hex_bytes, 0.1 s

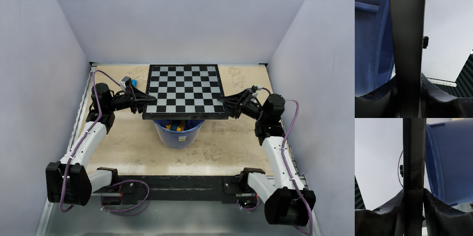R 174 641 423, -80 9 59, -2 98 -18, 25. L -91 643 424, 94 7 34, 0 -98 21, 23. Camera 958, 1 88 48, 100 -1 0

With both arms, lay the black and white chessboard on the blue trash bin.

75183D7D98267E67BAFFF7977C47937E681783CFFF
